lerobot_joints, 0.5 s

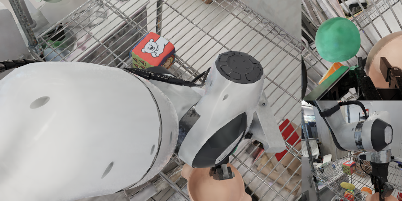R joints -22 45 10 -103 -22 144 -142, 614 -159 42, -6 -9 -99, -57 -81 11, 33. Camera 338 -246 837, 32 33 -89, 71 -70 0
{"j1.pos": -22.3, "j2.pos": 44.9, "j3.pos": 9.6, "j4.pos": -102.9, "j5.pos": -21.7, "j6.pos": 143.7, "j7.pos": -142.4, "grip.pos": 37}

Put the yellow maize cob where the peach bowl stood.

{"j1.pos": -22.7, "j2.pos": 40.6, "j3.pos": 10.9, "j4.pos": -105.0, "j5.pos": -20.3, "j6.pos": 141.4, "j7.pos": -141.4, "grip.pos": 36}
